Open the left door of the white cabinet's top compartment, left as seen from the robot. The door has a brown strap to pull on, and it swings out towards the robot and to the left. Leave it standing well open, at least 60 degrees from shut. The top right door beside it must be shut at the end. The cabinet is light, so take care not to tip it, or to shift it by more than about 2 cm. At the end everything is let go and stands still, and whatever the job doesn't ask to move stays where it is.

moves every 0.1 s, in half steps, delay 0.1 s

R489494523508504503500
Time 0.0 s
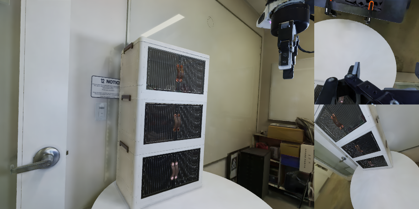C501 R580482344495600492430491429087e668422265

R476488547516508507500
R453476589530518513500
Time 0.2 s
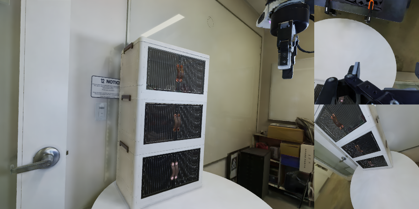C501 R579482345494600494430491430087e668422265

R439466623540526514500
R431460649547530515500
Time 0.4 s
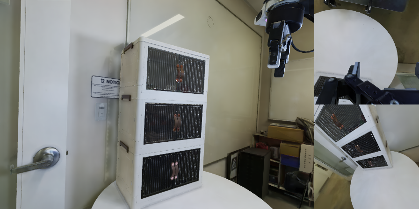C501 R575480351489599501427493432087e667422265

R427456658550532515500
R425452663551532514500
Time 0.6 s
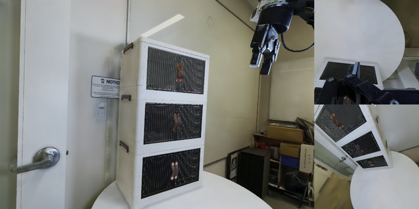C501 R570478361484598514423496437087e664420265

R422450663551532514500
R422450663550532515500
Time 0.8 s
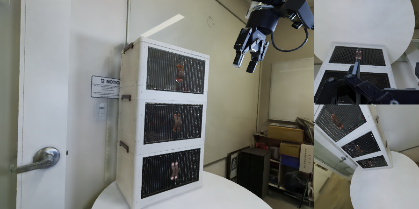C501 R565475373480594529418500443087e659418266

R420450663548532517500
R420450663550532518500
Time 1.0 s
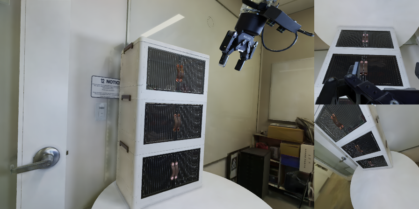C501 R559471384479588542414503450087e653416267

R418450664550532518500
R415450664550532518500
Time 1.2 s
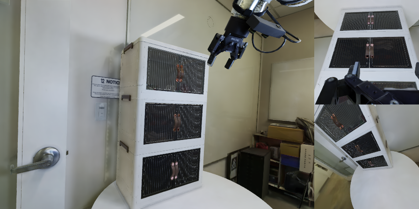C501 R554468395478580555410505457087e646413270

R414452666548530520500
R415452658545528520500
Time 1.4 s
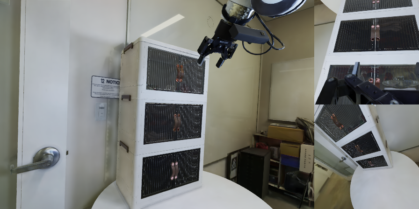C501 R548464406480571568406506466087e636411274

R418454653544526521500
R428456634537522520500
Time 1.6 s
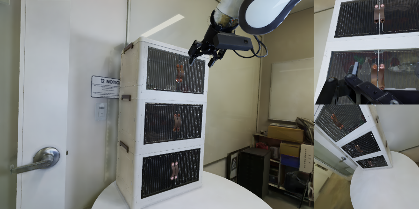C501 R543462417483561577404506474087e626411278

R437456617533520518500
R449458591525514514500
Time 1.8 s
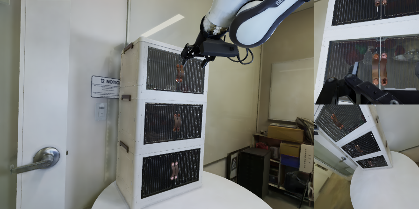C501 R538460426485553583402504480087e617411283

R459462569523512511500
R473468544516506507500
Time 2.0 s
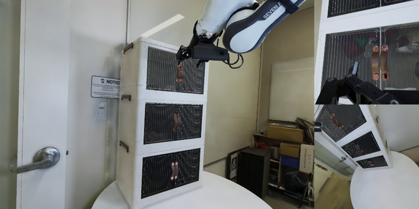C501 R535458433486548587401501484087e610412287

R483474525511504503500
R492478514507502501500
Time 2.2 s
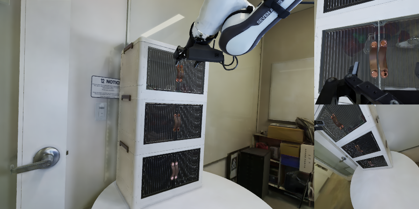C501 R533457436487545588401500485087e607413289

R494480508507502501500
R497484508506502500500
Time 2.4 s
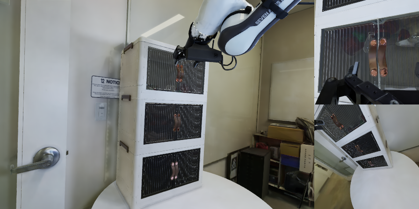C501 R532457436487545589401499486087e607413289

R499484507506500500500
R499488507
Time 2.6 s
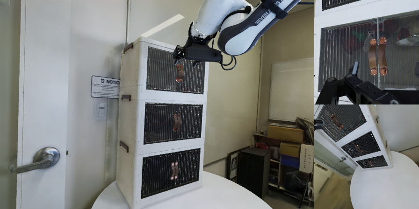C501 R532456436487544589401499486087e606413289

R499490504
R499496501
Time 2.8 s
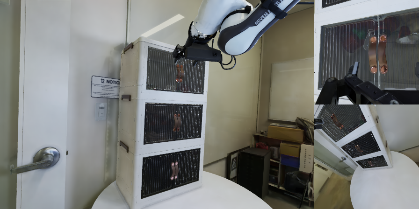C501 R532455437487543589401500486087e606413289

hold
hold
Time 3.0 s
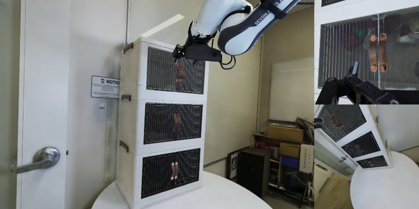C501 R532455437487542590401500486087e606413289

hold
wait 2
R499514521500500500467
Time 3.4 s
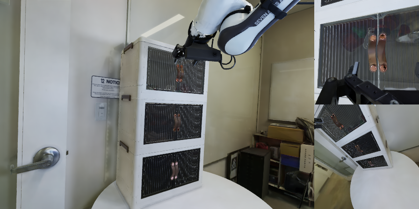C501 R532455437487542590401500486087e606413289

R494526542500502500467
R493532558500502500470
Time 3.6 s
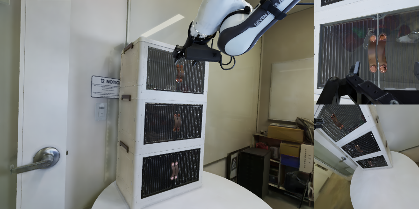C501 R532456438487542590401500486079e605414290

R490530561500500500480
R490520552500500500491
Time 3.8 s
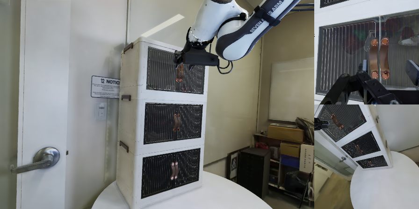C501 R531459442488542590401500487059e602415293

R489512542
R487504535
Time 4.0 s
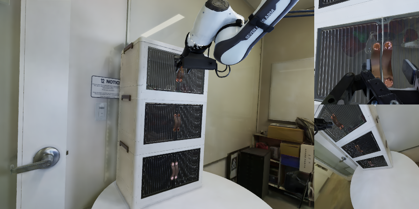C501 R531462446489542590401501487054e599415297

R486500528
R490496518
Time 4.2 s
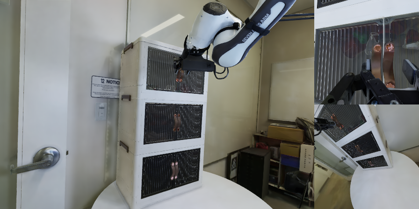C501 R531463449489543590401501487054e598416299

R493496516
R494496514
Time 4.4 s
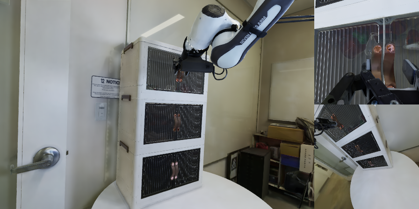C501 R531464450489543590401501487054e597416301

R494496514
R494494514
